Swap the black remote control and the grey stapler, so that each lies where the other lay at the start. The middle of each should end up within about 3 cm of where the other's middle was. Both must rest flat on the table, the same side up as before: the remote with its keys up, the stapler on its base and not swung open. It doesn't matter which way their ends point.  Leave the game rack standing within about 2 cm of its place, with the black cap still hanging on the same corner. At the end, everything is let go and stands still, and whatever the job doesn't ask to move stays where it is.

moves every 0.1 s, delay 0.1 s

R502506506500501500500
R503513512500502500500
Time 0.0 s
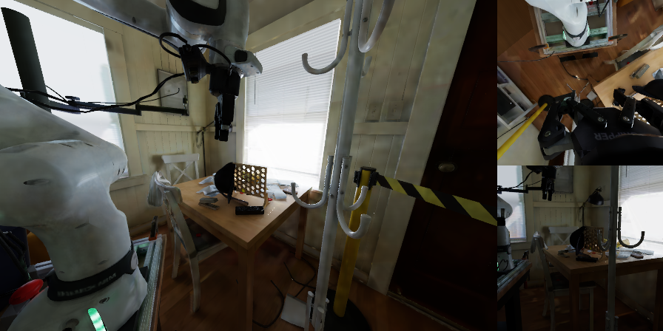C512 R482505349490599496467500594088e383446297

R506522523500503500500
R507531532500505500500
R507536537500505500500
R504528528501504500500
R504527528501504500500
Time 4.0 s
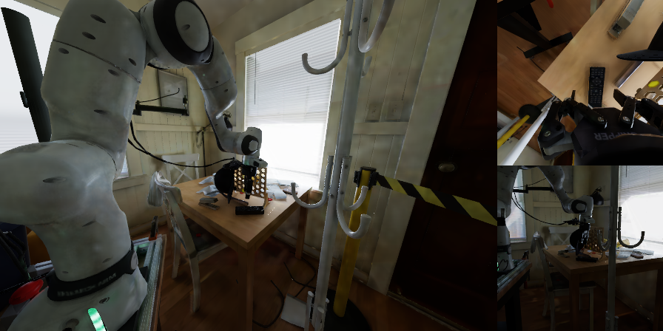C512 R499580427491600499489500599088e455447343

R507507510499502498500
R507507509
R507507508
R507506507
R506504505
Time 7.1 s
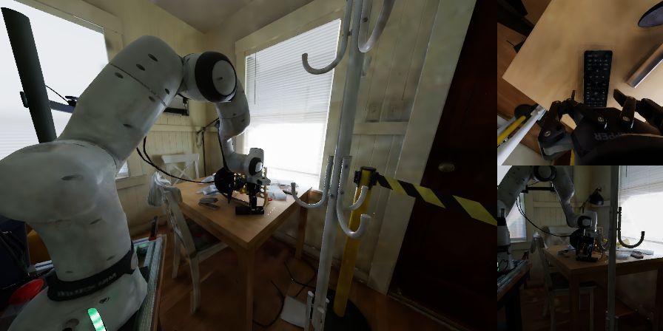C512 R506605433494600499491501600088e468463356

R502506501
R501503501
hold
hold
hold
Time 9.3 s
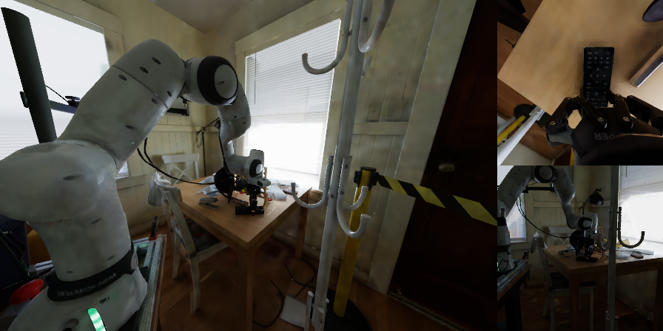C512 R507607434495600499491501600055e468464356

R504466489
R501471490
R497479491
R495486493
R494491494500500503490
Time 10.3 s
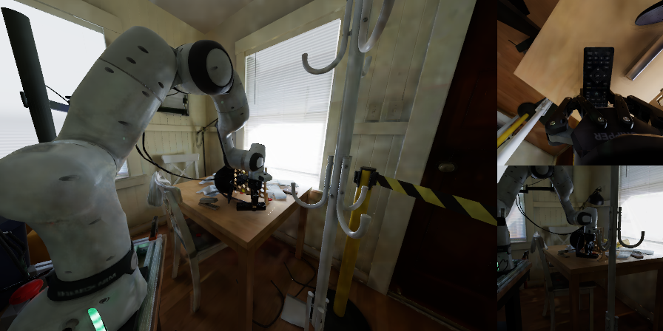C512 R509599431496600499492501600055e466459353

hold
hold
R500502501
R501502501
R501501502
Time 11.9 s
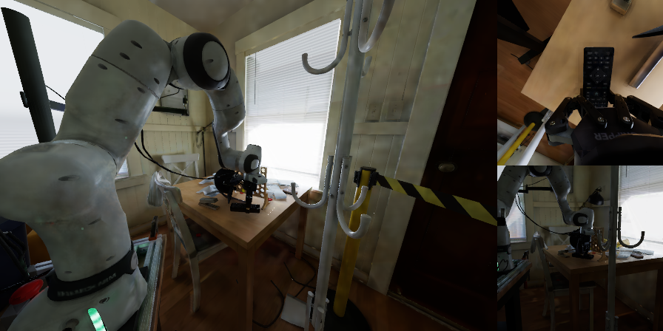C512 R499600427492600499505501600055e463456351

R461487475500522497490
R469488478500519497490
R467492477500521497490
R468496477500523496490
R475497481501519496490
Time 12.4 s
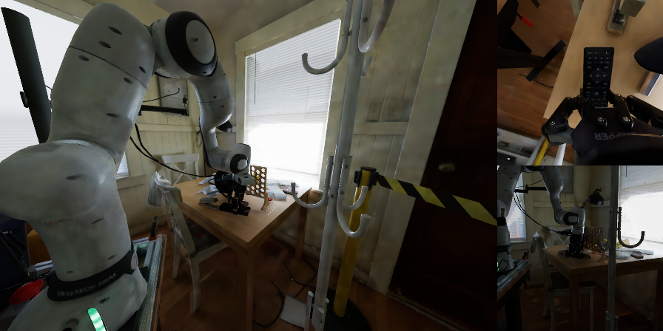C512 R486599420492600500528502596055e455450348

R478502483501519497490
R482505486501518497490
R485507487501518497490
R488509490501516497490
R490508493501514497490
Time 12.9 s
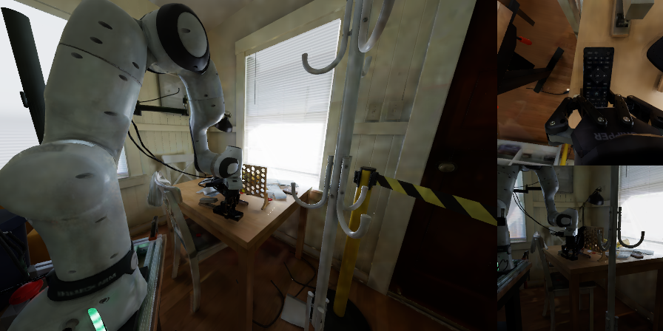C512 R478602415493600501547502588055e451448348

R493507495501511498490
R495507497501510498490
R496506499501508498490
R497507500501508498490
R496509501501508498490
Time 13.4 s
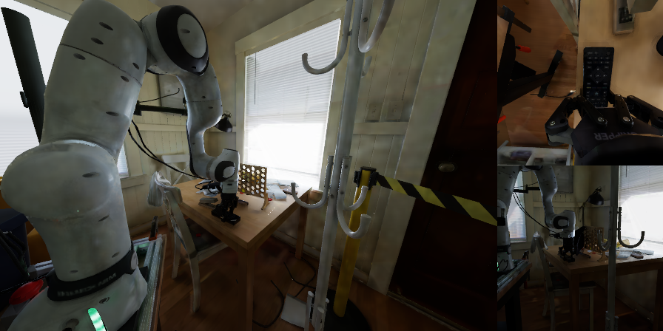C512 R475604412494600502556502583055e450448349

R496509501501508498490
R497507501501506498490
R499505502501504498490
R500503502501503499490
R501502502501503499490
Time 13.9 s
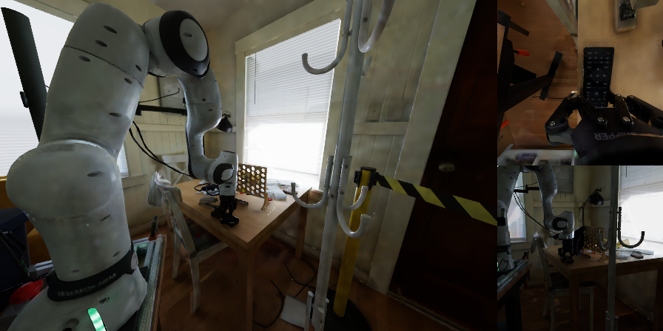C512 R474607412494600502560502580055e451449350

R501501503501503498490
R501501503501502498490
R500501502
hold
hold
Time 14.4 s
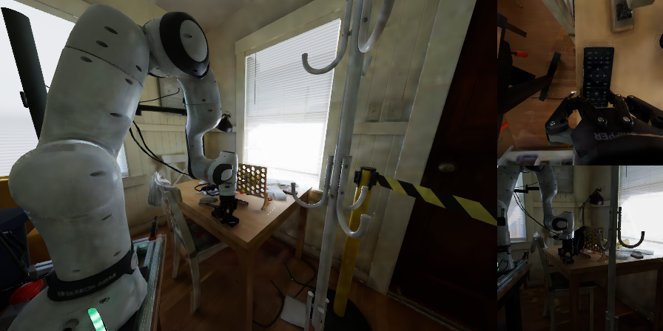C512 R474607412495600503561501579055e450449351

hold
hold
hold
hold
hold
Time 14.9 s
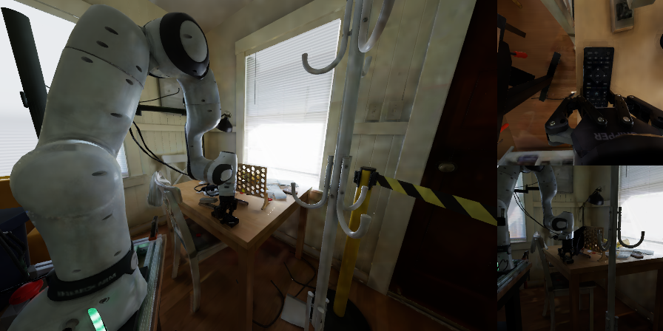C512 R474607412496600503562500579055e450449351

hold
R500500499500500500522
R500500499500500500522
R500500499500500500522
R500500499500500500514
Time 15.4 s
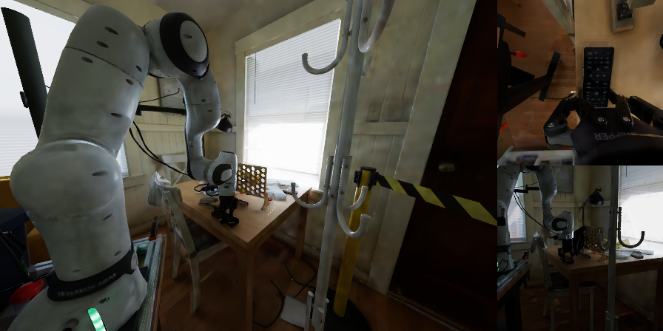C512 R474607412496600503562500579067e450449351

R500500499500500500505
hold
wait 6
R494486505499499499500
R488472509497498497500
R472459517495496495500
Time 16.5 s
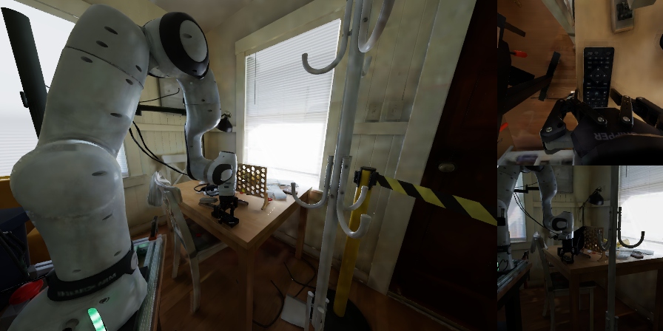C512 R474606413497600503561500579077e449448351

R458450521493494492500
R452455522493494491500
R453463520493495491500
R458472517493495492500
R475482510494497494500
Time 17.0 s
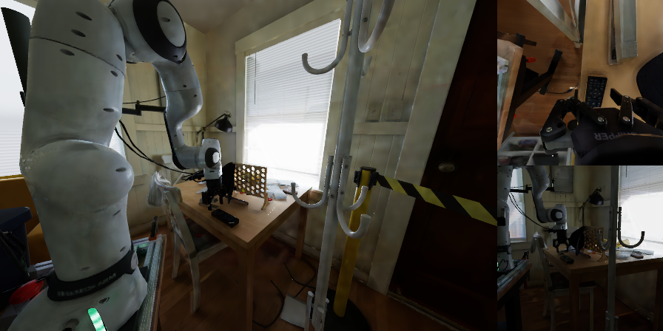C512 R458593420506600497555499583077e436442346

R477487514494497495512
R475489519494497494512
R468489525494496493509
R473492522495497495500
R473496528495497496500
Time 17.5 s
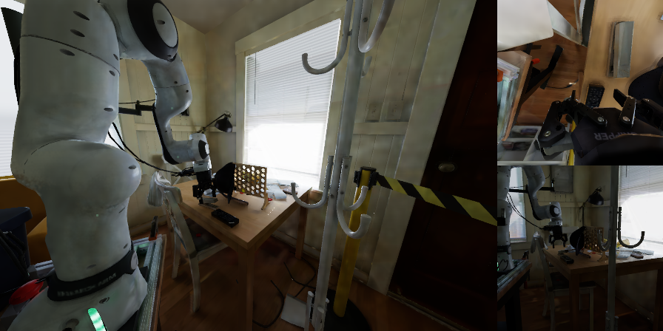C512 R447587425515599493551499586088e431441346

R475499533495498496500
R473501540495497496500
R478503533496498497500
R479506536496498498500
R481507539495498498500
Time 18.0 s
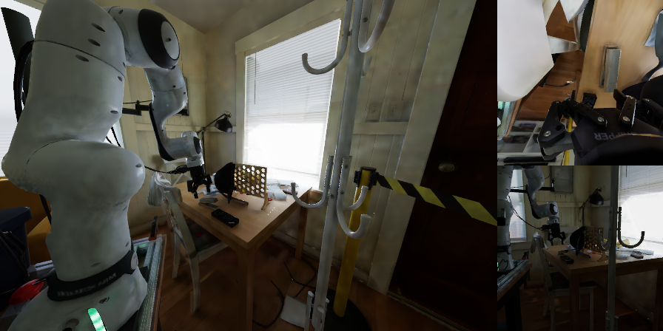C512 R438585435521597491548498588088e428444352

R482507542495498497500
R484507535496499498500
R486508532496499499500
R488508528497500499500
R490507527497500499500
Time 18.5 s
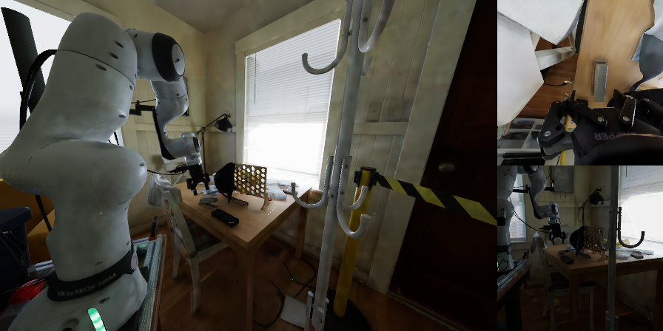C512 R434586446524597490546498589088e428449360

R490507524497500499500
R491506520497500500500
R491506517497500500500
R492506515497499500500
R492505514497499500500
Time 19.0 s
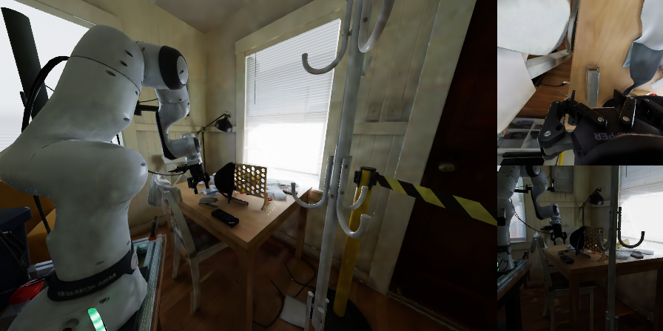C512 R432587453525596489546498589088e427452365

R492505513497499500500
R492505513497500500500
R493505510497500500500
R494505507497500500500
R494504505
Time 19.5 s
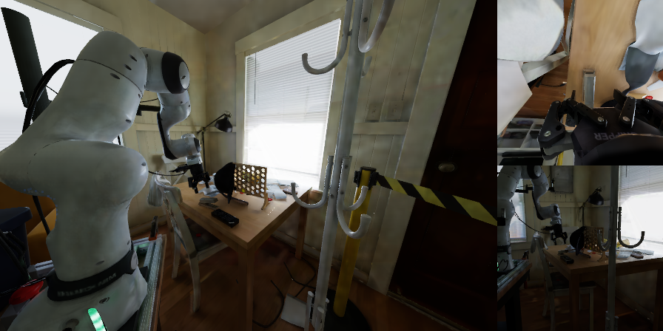C512 R431587456525596489546498589088e427454367

R495504503
R495503503
R496502502
R497501501
hold
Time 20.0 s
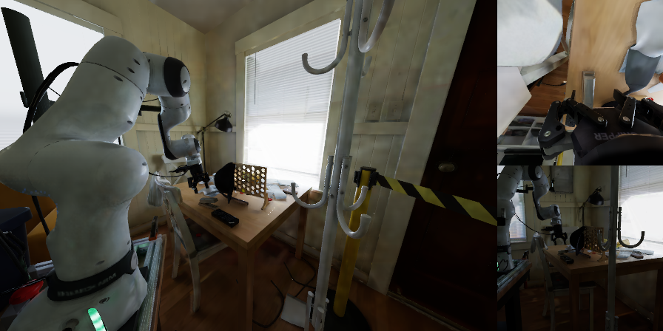C512 R430588457526596487545500589088e427456369

hold
R499499498
R499499498
R499499498
R499499498
R499499498
R500499498
R500499498
hold
R507512495
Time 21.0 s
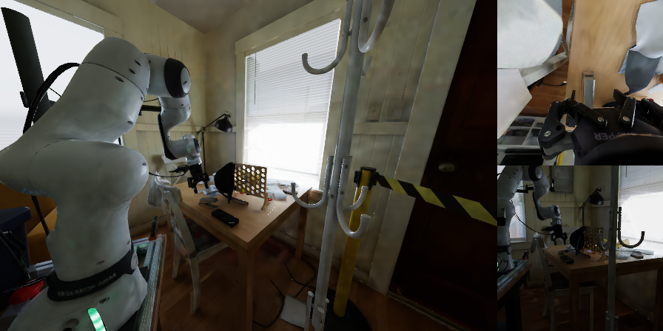C512 R430589458525596487546500589088e427456370

R513523492500499501500
R516527492
R517531493
R516530495502497500500
R514527497502496500500
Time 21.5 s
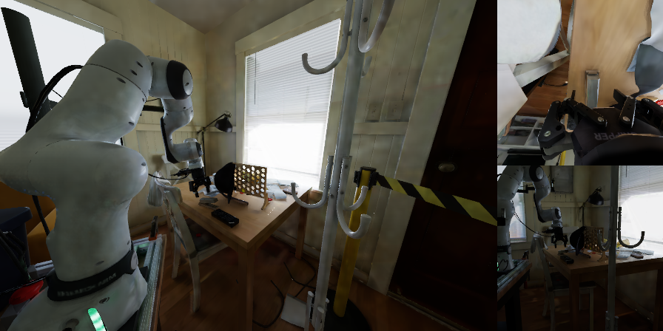C512 R433595454524596485547502588088e428458371

R513523498502496499500
R512519499502496499500
R510514501502496499500
R509512501502497499500
R509511501502497499500
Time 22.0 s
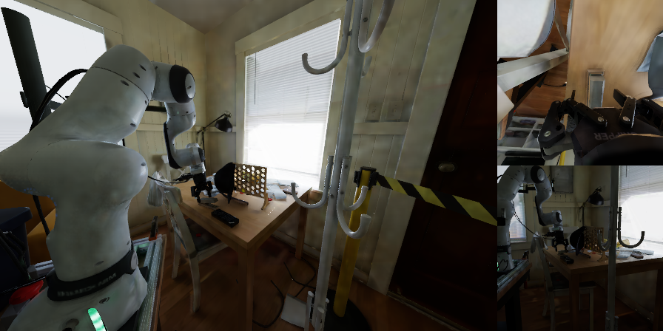C512 R435601452523596485547503588088e430460373

R509512501502497499500
R510513501502496499500
R510514501503496499500
R508511501503497499500
R507509502502497499500
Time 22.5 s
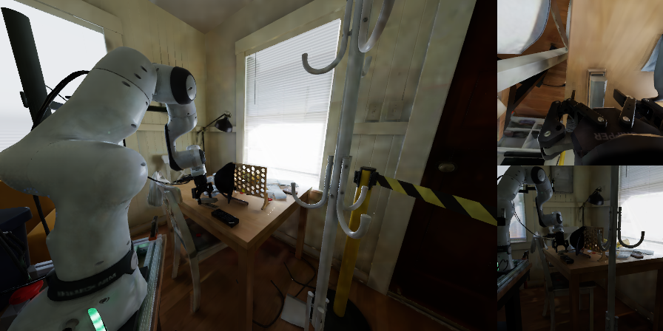C512 R437603452523596485547503588088e430461374

R506506502502497499500
R505505503502497499500
R505505503502497499500
R505505503502497499500
R505504502502498499500
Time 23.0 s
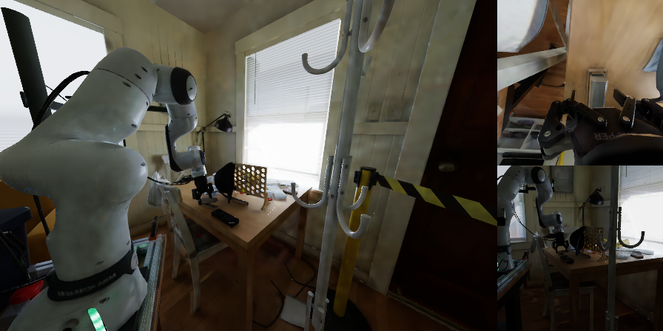C512 R437604452524596486546502589088e430461374

R504503501
R502502500
hold
hold
hold
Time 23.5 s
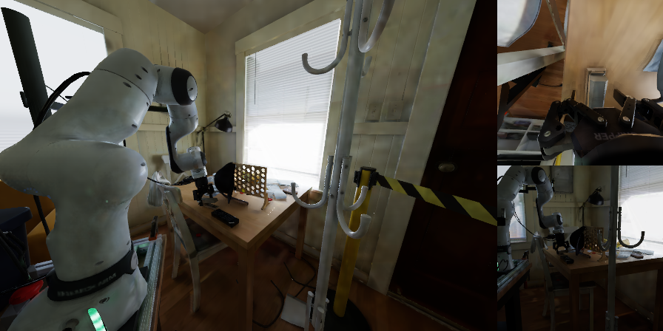C512 R439606452525596487544501590088e431461374

hold
R499499500500500500460
R499499500500500500460
R500499500500500500460
R499499500500500500460
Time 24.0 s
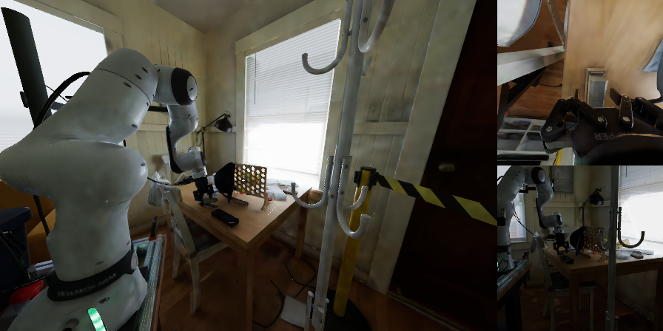C512 R439606452524596487544501590070e431461374

R499499500500500500460
R500499500500500500460
R500499500500500500460
R500499500500500500464
R500499500500500500464
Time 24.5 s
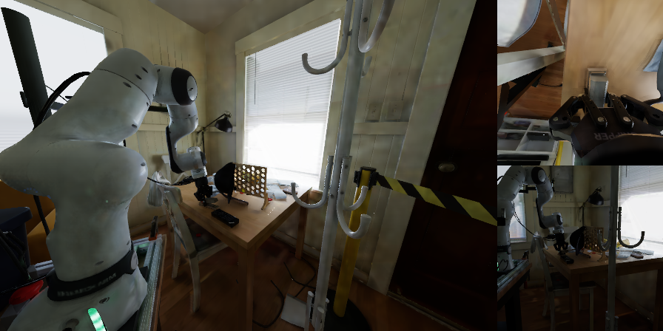C512 R439606452525596487544501590037e431461374

R500499500500500500464
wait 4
R497493505
R494486509
R493479511
R493472512
R496471508
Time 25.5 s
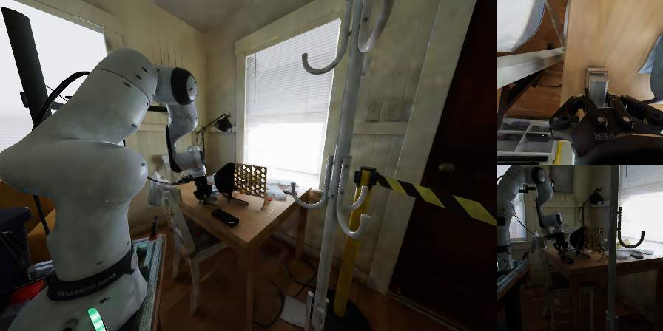C512 R437604454524596489543500590037e430461374

R497474505
R498481501
R498488499
R498492499
R497494498497501501490
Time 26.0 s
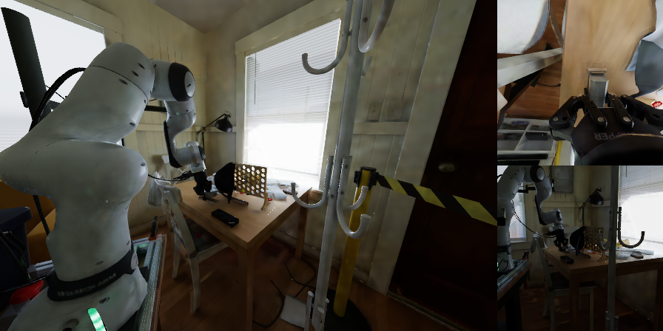C512 R437598456526596490544498590037e430459372

R497494498497501501490
R498494500
R499495501
R499497502
R500499501
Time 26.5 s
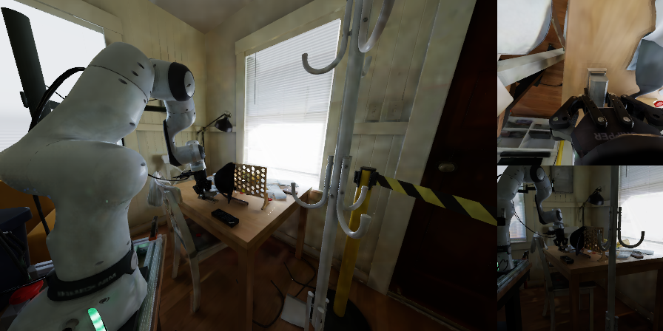C512 R436597455525596487545500589037e429459372

hold
hold
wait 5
R504488492500499500490
R508476485500498500490
R517459472501495500490
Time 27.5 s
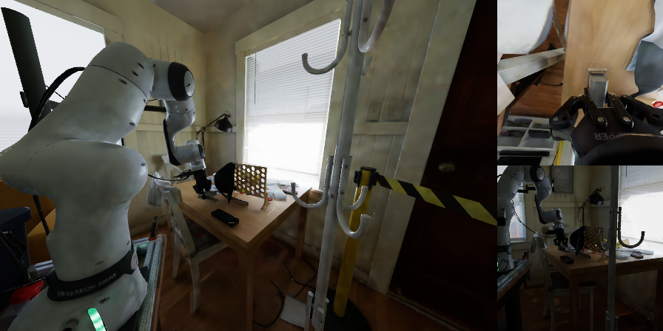C512 R436596455525596487544501590037e429457370

R525445459501493500490
R537442449501490500490
R544444442501488500490
R545459444501487500490
R542473450501487500490
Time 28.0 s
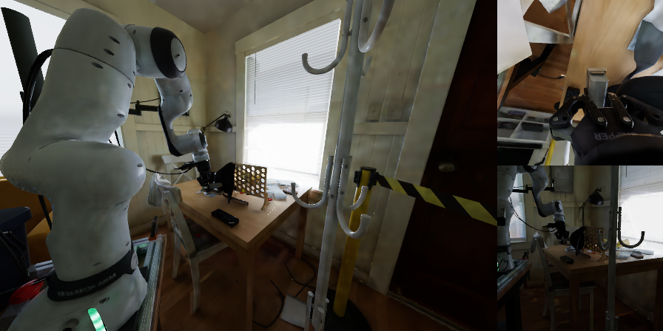C512 R448579445526596489534501594037e430447356

R538484458502487501490
R527492471502490501490
R528497476503490501490
R532500478503489500490
R538501477503487500490
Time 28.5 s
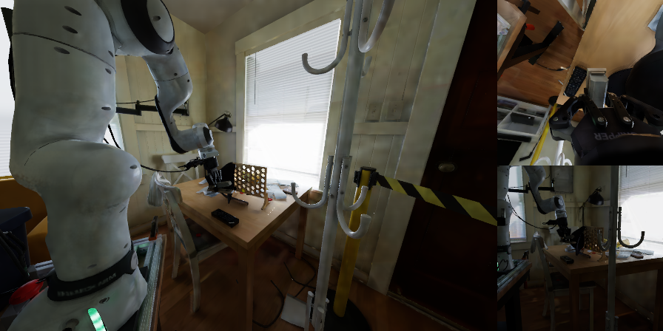C512 R461573432527596491522503598037e430440343

R533500481503489499490
R535505484503488499490
R537509487503487498490
R541514488503486498490
R534513491503489498490
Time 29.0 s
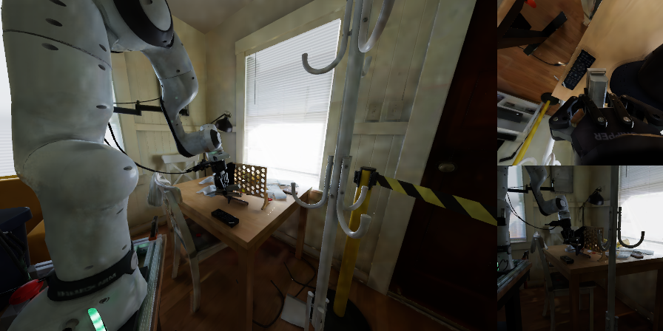C512 R474575426526596495509503600037e433439340

R532520497502490499490
R531527503502489499490
R533533506502488499490
R528529507502491499490
R528532513502492499490
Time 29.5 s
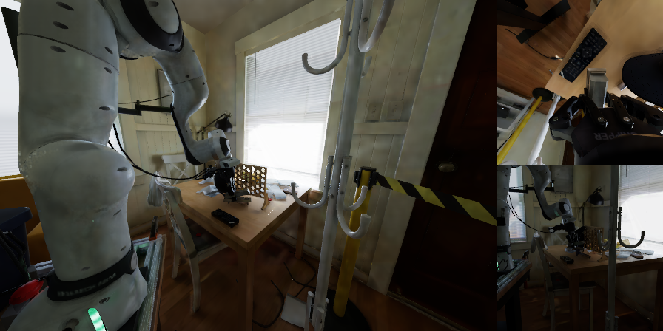C512 R485582423527596499498502600037e438441343

R527535518502492499490
R527538521502492499490
R523532519502493500490
R520531519502494500490
R517527518502495500490
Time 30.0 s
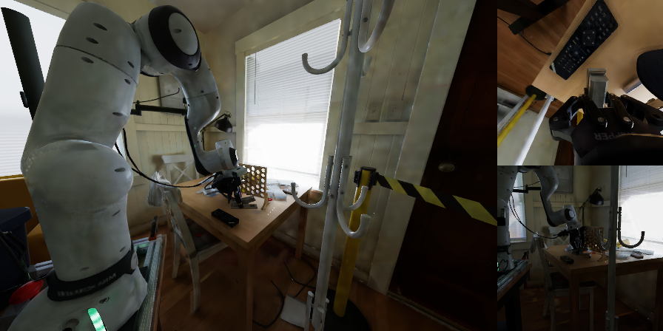C512 R493593426527596500491502600037e445448352

R515524517503495499490
R513521516503495499490
R511518514502496499490
R509516512502497499490
R507514512502497499490
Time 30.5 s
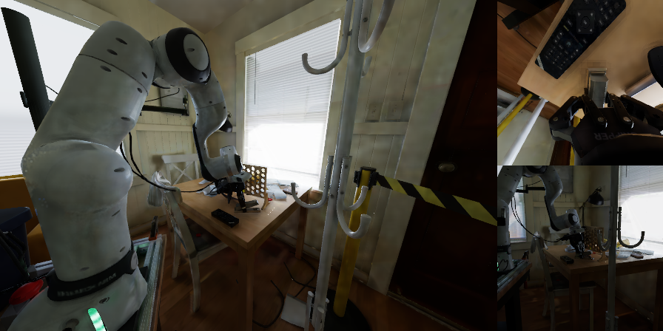C512 R497600429527596501488502599037e449453358

R506513511503497500490
R506512510503497500490
R506512510503497500490
R505511509502497499490
R504508507502497499490
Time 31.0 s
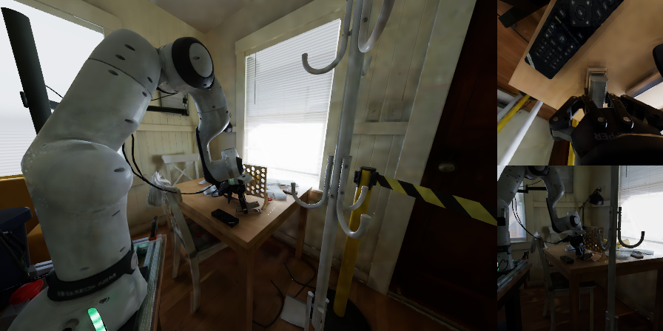C512 R499604431527596501488502599037e451456361

R503506506502497499490
R502505506502497500490
R501504506503498500490
R501504505503498500490
R501504503
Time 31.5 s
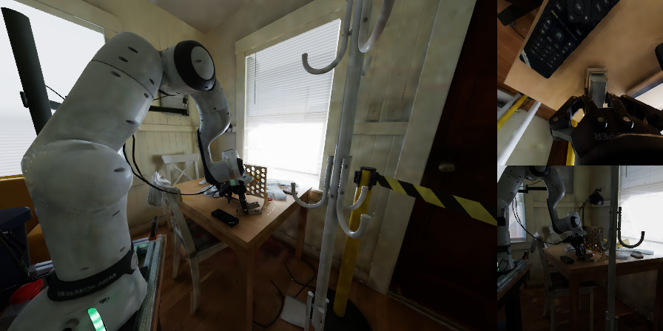C512 R499605432527596502486502599037e451457362

R501503501
hold
hold
hold
hold
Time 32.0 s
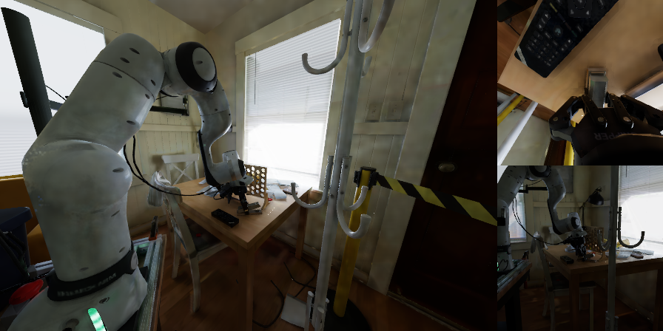C512 R500605433527596504484500599037e452457362

hold
hold
hold
hold
hold
